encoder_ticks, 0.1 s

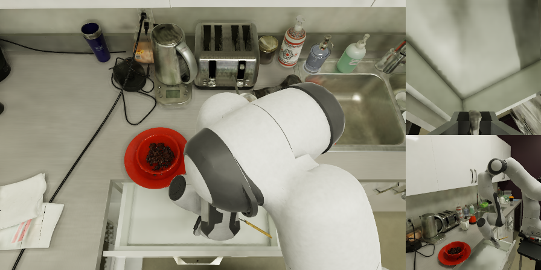R joints 29 41 3 -143 -60 149 76, 257 141 218, -6 -52 -85, 88 -44 20, 8. Camera 90 212 1141, 45 1 -89, 0 -100 -1
2373,2519,2083,424,1369,3748,2916,8

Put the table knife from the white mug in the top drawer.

2393,2591,2061,475,1337,3770,2952,0
